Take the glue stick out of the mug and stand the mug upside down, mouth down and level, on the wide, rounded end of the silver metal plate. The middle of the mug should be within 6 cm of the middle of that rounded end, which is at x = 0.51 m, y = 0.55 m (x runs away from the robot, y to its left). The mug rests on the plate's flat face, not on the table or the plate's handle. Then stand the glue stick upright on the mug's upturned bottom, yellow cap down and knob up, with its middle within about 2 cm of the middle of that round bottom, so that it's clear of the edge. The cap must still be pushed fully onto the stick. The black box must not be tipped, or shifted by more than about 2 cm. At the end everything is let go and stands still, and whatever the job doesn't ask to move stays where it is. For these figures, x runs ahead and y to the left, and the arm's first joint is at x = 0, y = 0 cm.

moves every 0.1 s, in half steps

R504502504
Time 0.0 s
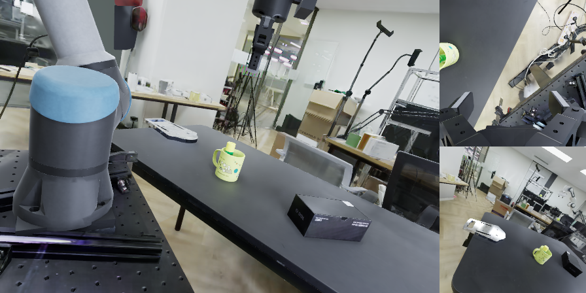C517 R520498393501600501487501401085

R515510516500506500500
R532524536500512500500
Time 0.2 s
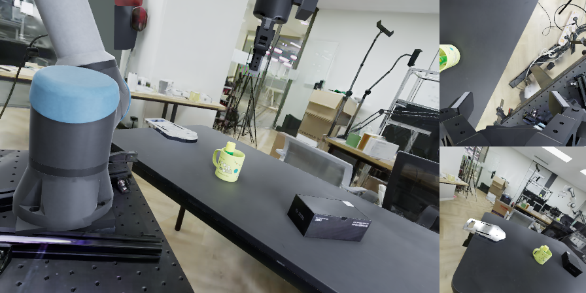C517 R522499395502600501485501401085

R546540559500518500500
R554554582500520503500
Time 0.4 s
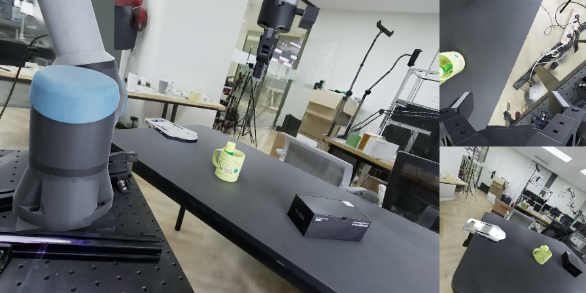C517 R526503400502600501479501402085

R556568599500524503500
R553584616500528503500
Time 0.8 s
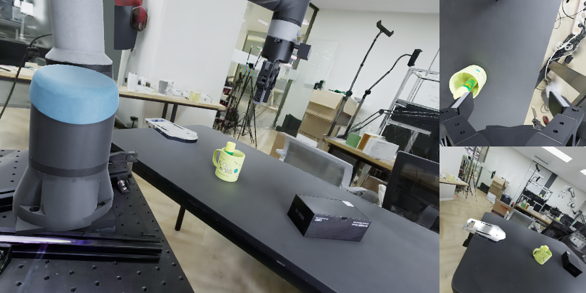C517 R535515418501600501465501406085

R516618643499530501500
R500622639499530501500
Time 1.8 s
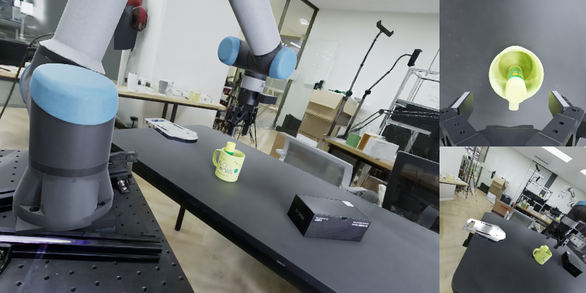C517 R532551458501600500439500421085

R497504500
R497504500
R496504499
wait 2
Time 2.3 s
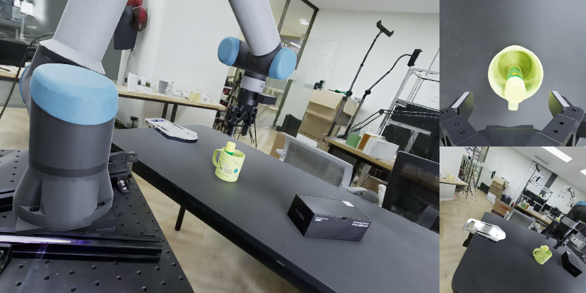C517 R532552457500600500439500421085

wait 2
R496512499
R493524498
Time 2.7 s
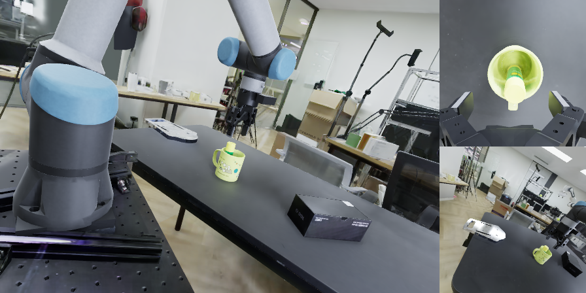C517 R531553457500600500439500421085

R492524500
R493524501
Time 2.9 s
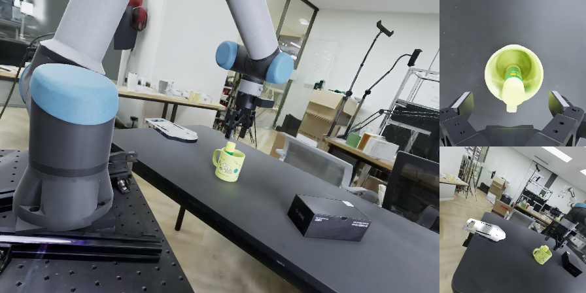C517 R531555457500600500439500421085

R494526500
R496524499
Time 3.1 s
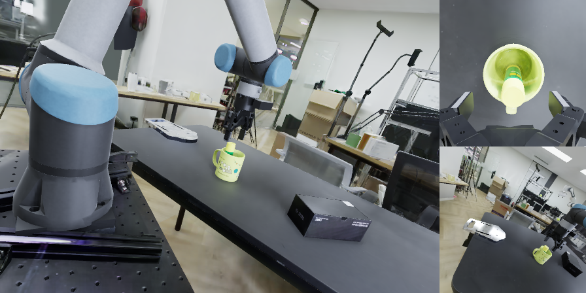C517 R530557457500600500439500421085

R496522499
R497522500
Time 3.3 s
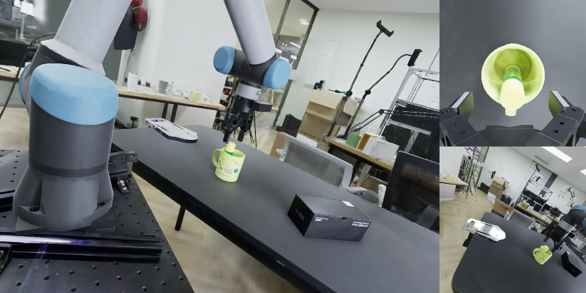C517 R530558457500600500439500421085

R497526500500500500487
R497524500500500500487
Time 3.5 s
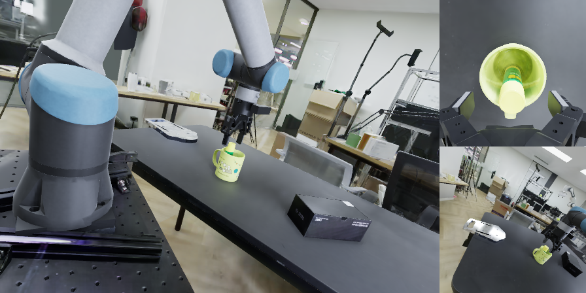C517 R530561457500600500439500421078

R499514499500500500476
R499504499500500500487
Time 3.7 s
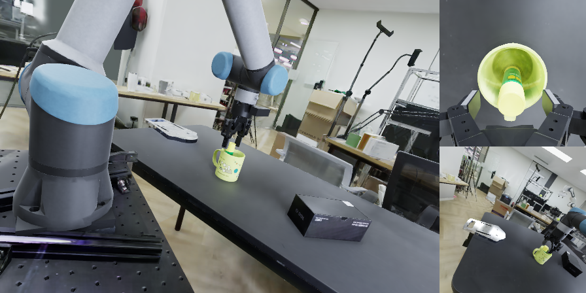C517 R530562457500600500439500421071

R499498499500500500460
R499498499500500500460
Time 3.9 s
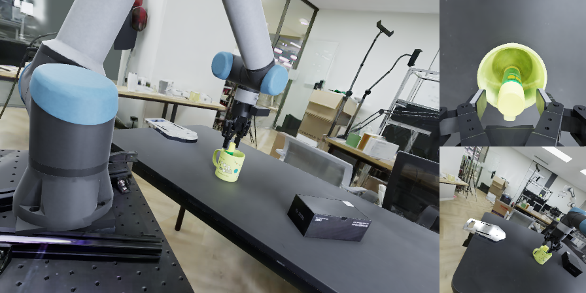C517 R530562457500600500439500421057

R500498500500500500460
R500498500500500500460
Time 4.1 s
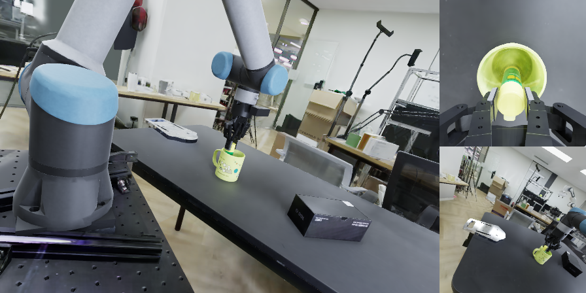C517 R530562457500600500439500421028

R500498500500500500472
R500498500500500500472
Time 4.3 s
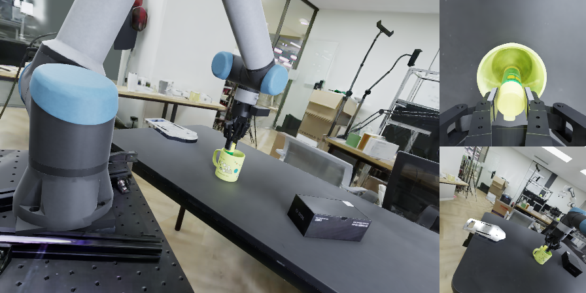C517 R530562457500600500439500421029

R500500500500500500472
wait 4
R501484499
R503470497
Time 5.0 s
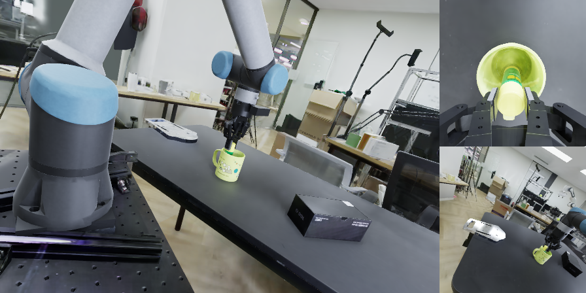C517 R530561457500600500439500421029

R507432496
R510406496
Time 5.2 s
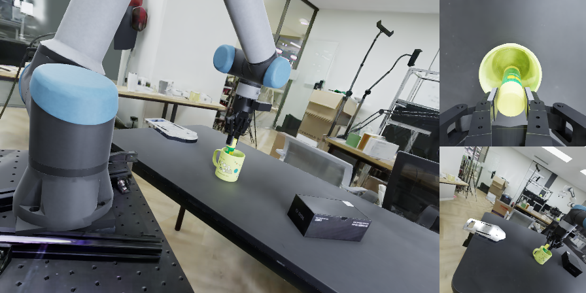C517 R530555457500600499439499421028

R509380497500502500490
R506376497500504500490
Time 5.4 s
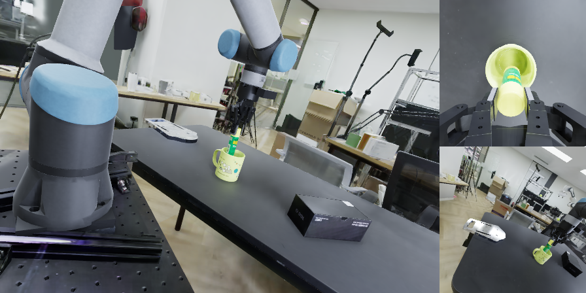C517 R530547457500600499439499421028

R486386505501506499490
R467402512501508499490
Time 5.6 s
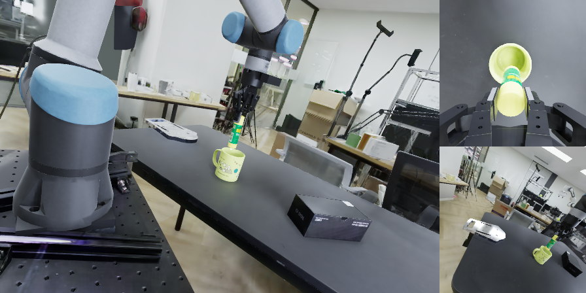C517 R529535457500600499437499422028

R446426522501510499490
R440440524500508500490
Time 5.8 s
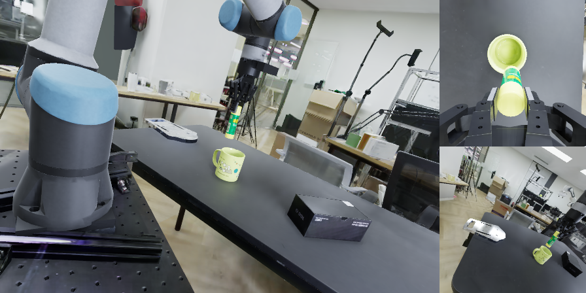C517 R524528459500600500435500424028

R459466518
R483482508
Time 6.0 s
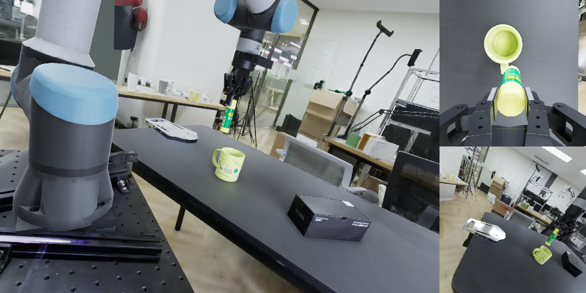C517 R520526460500600499434499425028

R501496501
R503496500
R503496500
R503498500
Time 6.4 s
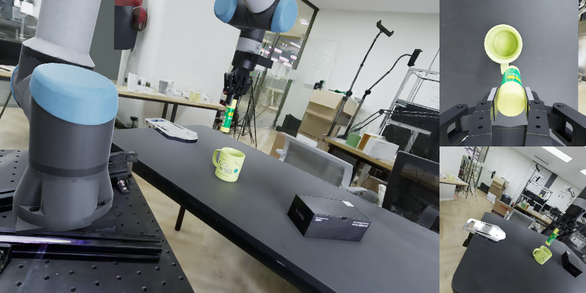C517 R520525460500600499434499425028

hold
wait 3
R486510514
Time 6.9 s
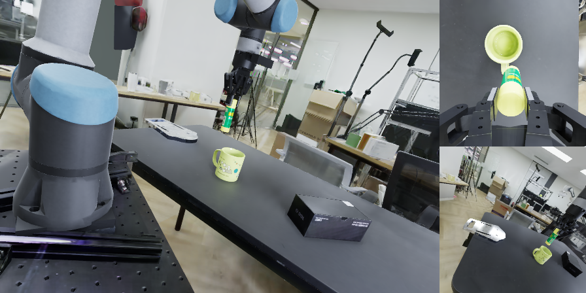C517 R520525460500600500434500425028

R443536547
R377572588503500500490
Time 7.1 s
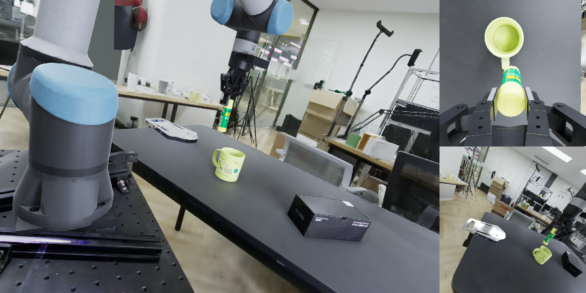C517 R515528465500600500434500425028

R311606613
R262626613503500503490
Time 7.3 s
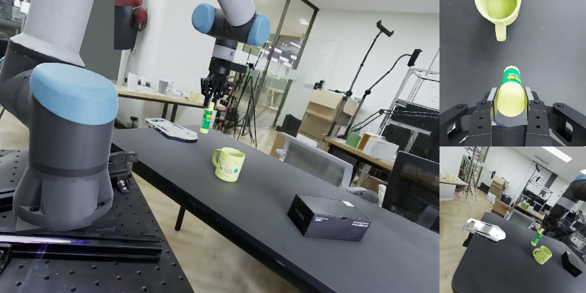C517 R497537476500600502434501425028

R332588568
R324588548
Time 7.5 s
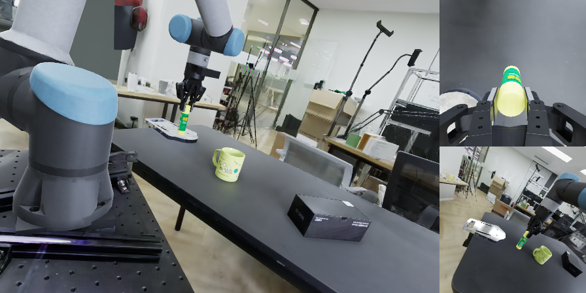C517 R481545482500600502434501425028

R318586531501500501490
R280604529
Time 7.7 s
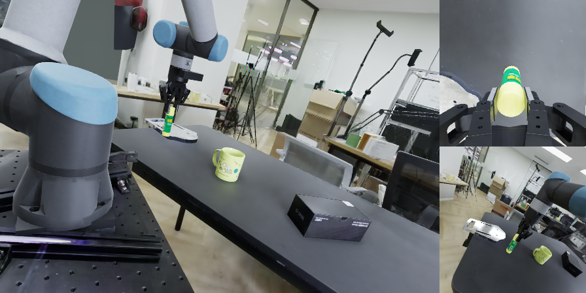C517 R463553486499600503434502425028

R353570509
R429536499
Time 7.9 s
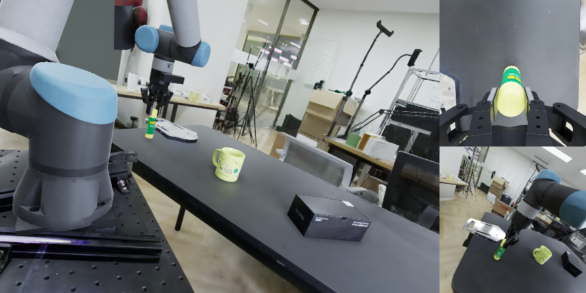C517 R451559487499600503434502425028

R479514495
R496508496
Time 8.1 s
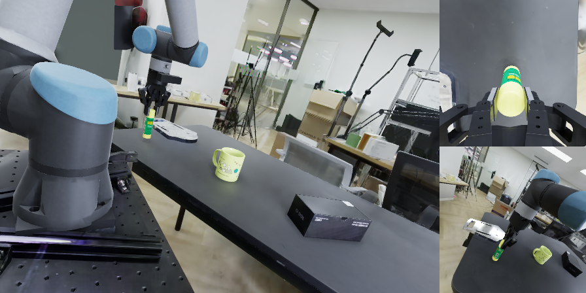C517 R450559487499600503434502425028

R497506494
R497506494
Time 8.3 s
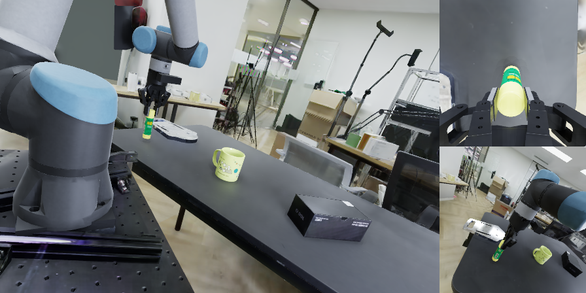C517 R450559486499600503434502425028

R497504497
hold
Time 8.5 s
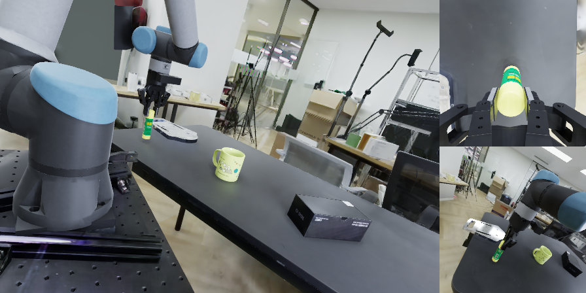C517 R450560486499600503434501425028

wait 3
R500508500
R500514500
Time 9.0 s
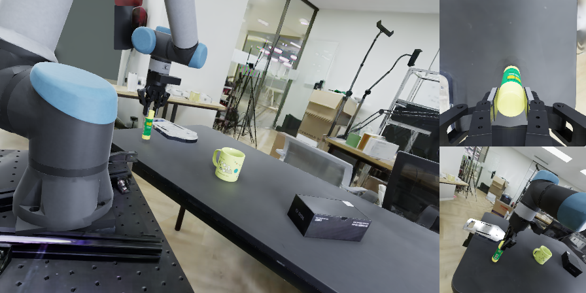C517 R450561486499600503434501425028

R500516500
R500514500
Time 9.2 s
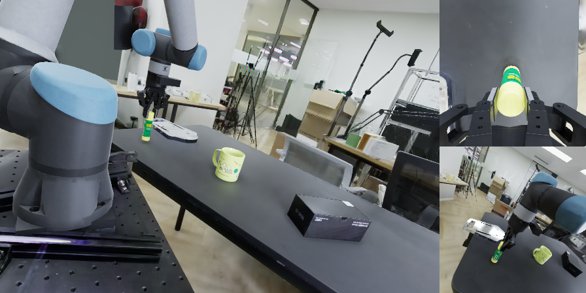C517 R450562486499600503434501425028

R500512500
R500510500
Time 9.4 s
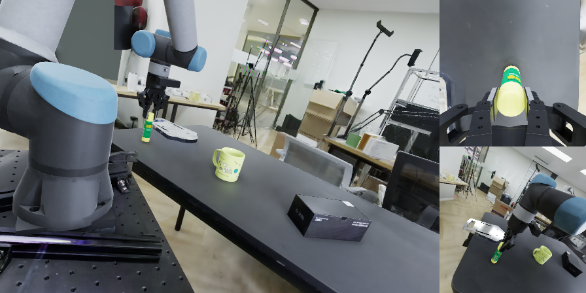C517 R450563486499600503434501425028

R501506499
R500504497
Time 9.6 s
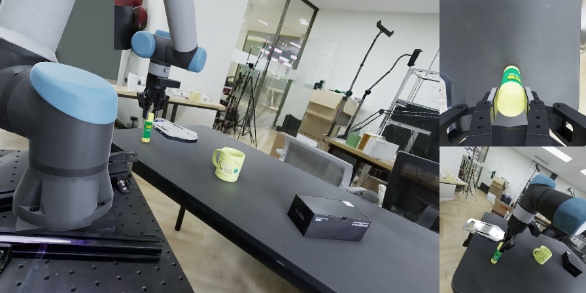C517 R450563486499600503434501425028

R500504497499500501540
R500502500499500501540
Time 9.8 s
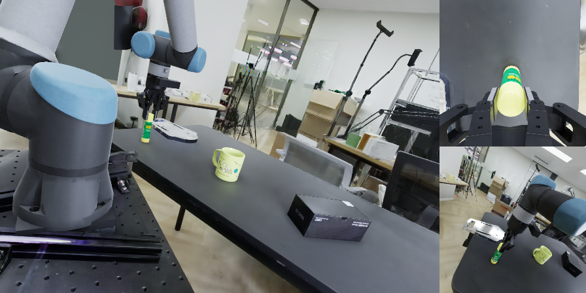C517 R449563486499600502434501425033

R500500500500500500540
R501498501500500500540
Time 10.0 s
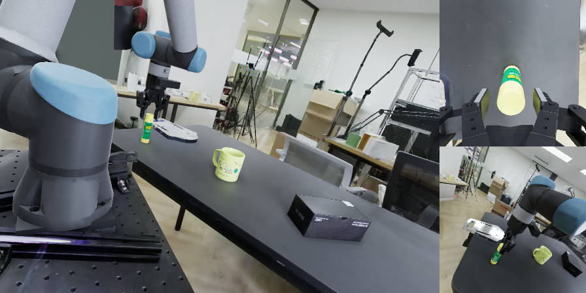C517 R449564486499600502434501425057

R500484500500500500534
R500468500500500500522
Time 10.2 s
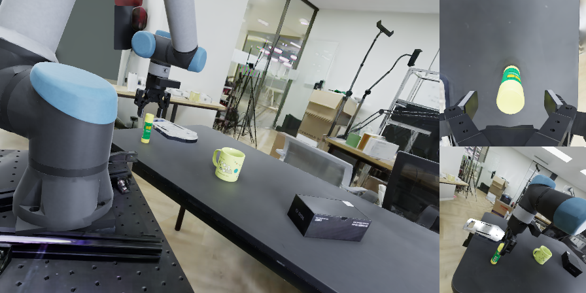C517 R449563486499600502434500425075

R513446496492500489510
R526432495481500477500
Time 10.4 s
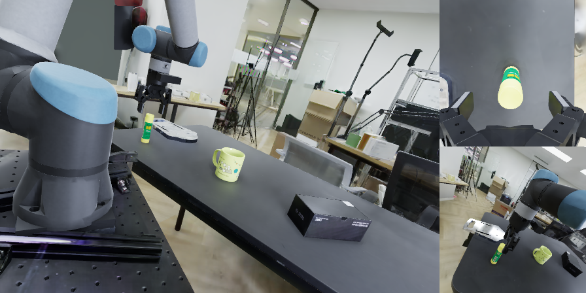C517 R451558485502600499434500425085

R553428488471500467500
R571434484471502467500
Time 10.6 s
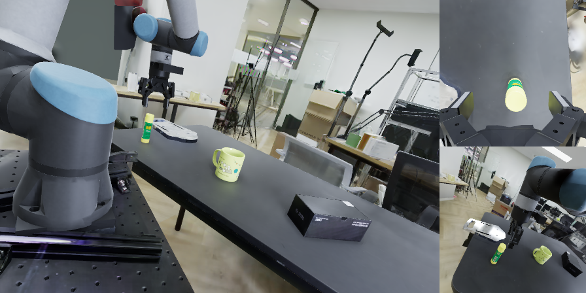C517 R454553485510599492434500425085

R553460488482500478500
R523482498493500490500
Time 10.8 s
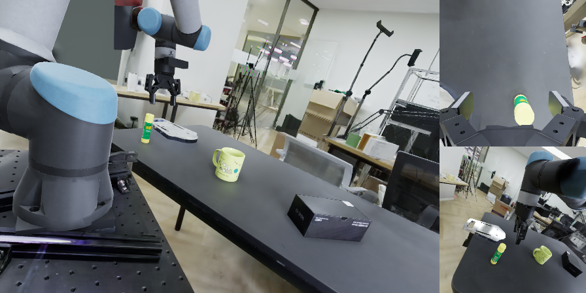C517 R460548483519597484434500425085

hold
hold
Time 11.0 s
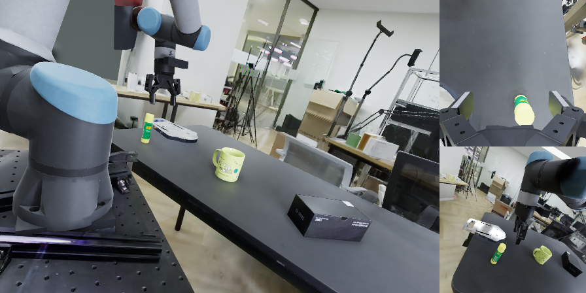C517 R460548483519597484434501425085

hold
R509506497497502497500
R534520489490506490500
